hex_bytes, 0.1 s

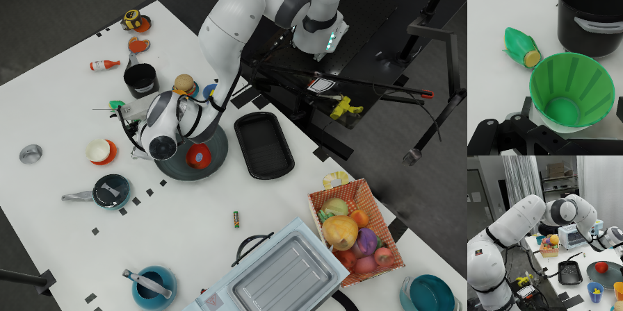R -299 1025 677, -34 63 69, 89 -3 46, 86. Camera 1081, 0 89 46, 100 0 0

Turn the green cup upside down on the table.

801801807800800800001
